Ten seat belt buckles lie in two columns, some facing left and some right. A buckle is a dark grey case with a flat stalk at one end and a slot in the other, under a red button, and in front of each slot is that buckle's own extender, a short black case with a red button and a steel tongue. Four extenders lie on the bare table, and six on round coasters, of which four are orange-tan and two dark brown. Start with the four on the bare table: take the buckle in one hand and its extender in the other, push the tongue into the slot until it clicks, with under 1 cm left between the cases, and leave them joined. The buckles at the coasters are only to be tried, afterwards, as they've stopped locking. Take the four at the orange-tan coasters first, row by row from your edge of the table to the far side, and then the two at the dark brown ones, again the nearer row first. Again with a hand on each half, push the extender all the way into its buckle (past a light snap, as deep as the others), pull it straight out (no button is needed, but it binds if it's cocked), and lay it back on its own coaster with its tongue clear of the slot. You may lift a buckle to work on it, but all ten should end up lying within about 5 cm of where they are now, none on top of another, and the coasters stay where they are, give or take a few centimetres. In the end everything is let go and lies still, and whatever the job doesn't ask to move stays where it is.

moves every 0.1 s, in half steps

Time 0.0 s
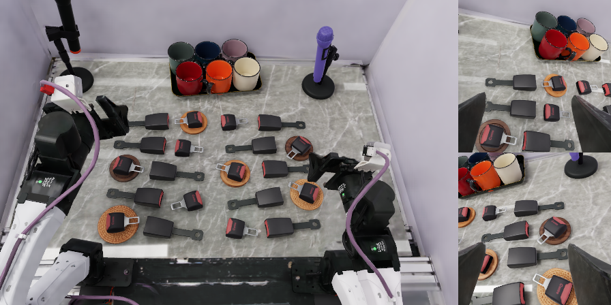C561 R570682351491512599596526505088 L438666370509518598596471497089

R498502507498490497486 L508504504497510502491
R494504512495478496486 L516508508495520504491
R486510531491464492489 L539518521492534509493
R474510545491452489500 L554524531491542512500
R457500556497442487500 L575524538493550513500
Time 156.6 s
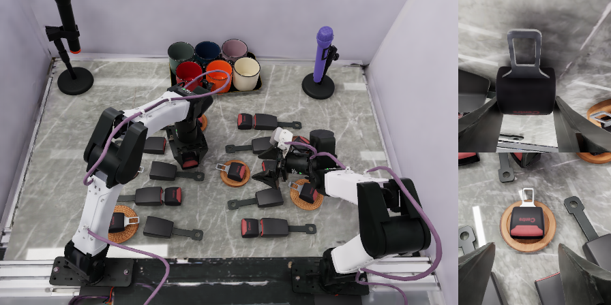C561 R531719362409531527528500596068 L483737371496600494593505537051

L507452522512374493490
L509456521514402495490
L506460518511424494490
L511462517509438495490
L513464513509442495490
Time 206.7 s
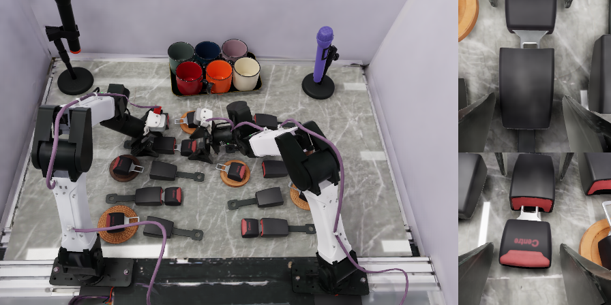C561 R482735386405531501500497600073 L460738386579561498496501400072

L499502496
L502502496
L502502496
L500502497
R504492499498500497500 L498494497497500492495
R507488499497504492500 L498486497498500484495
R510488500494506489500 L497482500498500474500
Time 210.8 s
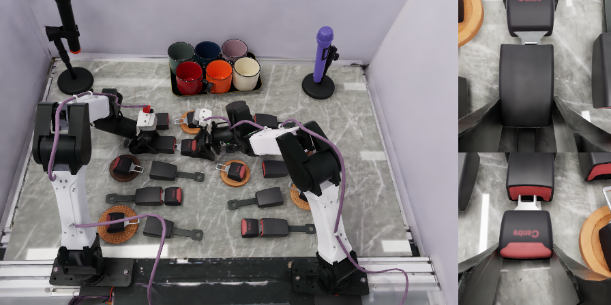C561 R484737386407537504504499600051 L459738387588547496495500400049

R500500497497500500460 L501500494497500500460
R500478503501502502490 L500484500501500502490
R496456508505502504490 L499468506506500501490
R497440510505502504490 L499454506
R497424510505502504490 L501440504
R497404510505502504490 L501418507507500499490
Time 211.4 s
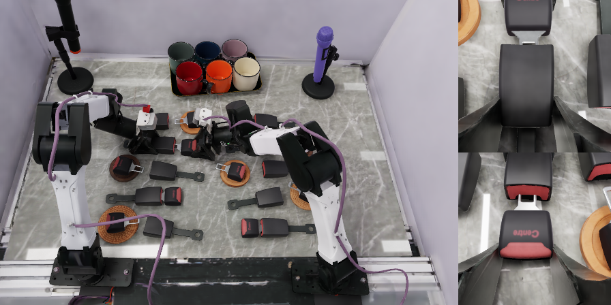C561 R484735386407537504504500600051 L459737386588547495495498400049

R496386508506502505490 L501400507510500500490
R505390504501500504490 L508404497503498500490
R514402495495498504490 L515418481494498499490
R531402478483496501490 L534420459480496497490
R545398460472494499490 L547414443468494497490
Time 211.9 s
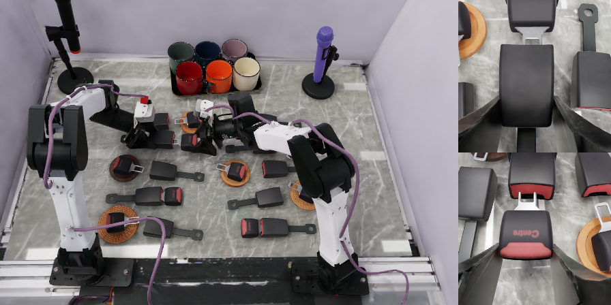C561 R485724383407538501503504600051 L460727384588547494496494400049

R557388446463494498490 L560402431462492497490
R559380436460492501490 L566392421459492496490
R558382428457492500490 L562392414456490496490
R554390420456492501490 L559398406451490495490
R553398411453494501490 L557404400447490493490
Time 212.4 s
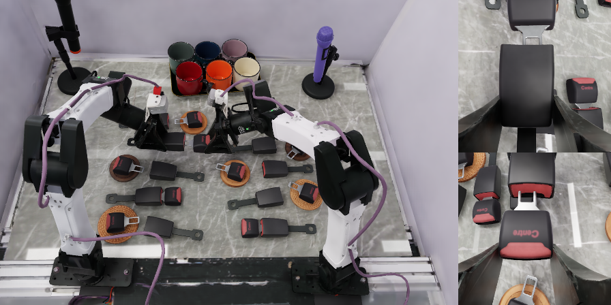C561 R495709373408538490500525597051 L470711373587548487499476403049

R552398407452494500490 L555406397445492492490
R548396405453496501490 L553404396445492492490
R547394403453496501490 L550400395448494492490
R543392401453496501490 L546398393450494491490
R541392400453496501490 L545396392450494491490
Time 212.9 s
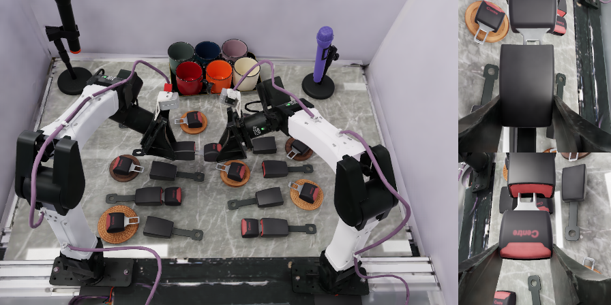C561 R503695358409535479499548588051 L478697358587544479502453412049

R539390399453498501490 L541396393450494491490
R539388399453498501490 L538396392447496490490
R536386399453500501490 L536396393446496489490
R534386400450500501490 L535394395446496489490
R533386399448500502490 L532390397446498489490
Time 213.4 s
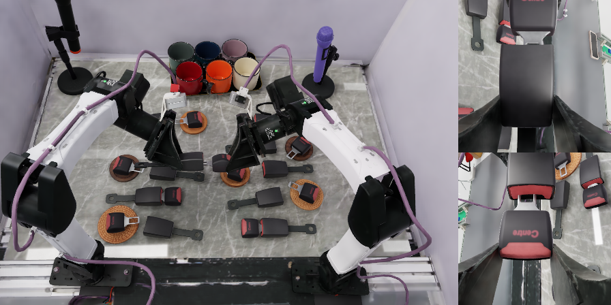C561 R508680343409530471499567574051 L484681342588537471503434425049

R530384398447500500490 L529386397446498489490
R529384404447500500490 L527388404443500488490
R527386408444502500490 L526386409443500488490
R525390418444502500490 L524390420441502490490
R522396424442502500490 L525392430443504491490
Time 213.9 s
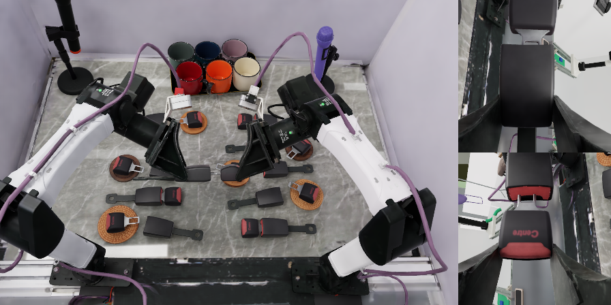C561 R512664329409523466501584554051 L488666327589527463504415448049

R519410443450502501490 L522408447451504492490
R517426457457502503490 L521422461460506491490
R512442470471500505490 L515438473474506490490
R510452477479500506490 L511450479486506488490
R507458482488500507490 L508458484495506486490
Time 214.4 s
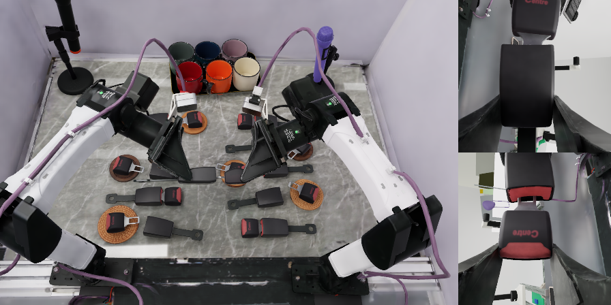C561 R514658324409519463504593538051 L490659323589521459506406466049

R506464485491500507490 L507464487497504487490
R505466486492500506490 L506466488502506486490
R505468486493498508490 L506466488502506486490
R505472486496498508490 L506470488503506488490
R503478490498498507490 L504478492503504490490
